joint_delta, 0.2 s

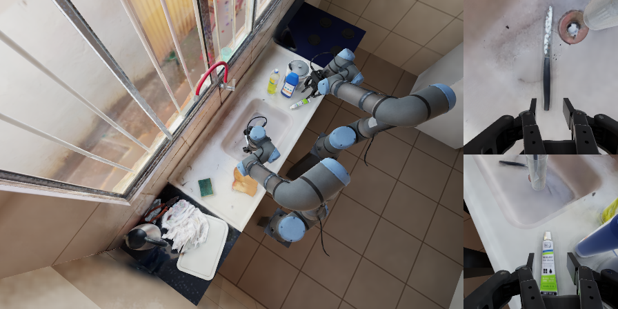R joints -123 -82 -135 -55 122 -95, 291 -463 221, 26 46 -85, 87 -50 -1, 45. L joints -112 -108 -125 -38 90 17, 383 -17 101, 0 0 -100, -64 -77 0, 37. Camera 268 392 1474, 15 -22 -96, -84 -55 0

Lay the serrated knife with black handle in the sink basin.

R500500500500500500501 L500567530405500500499
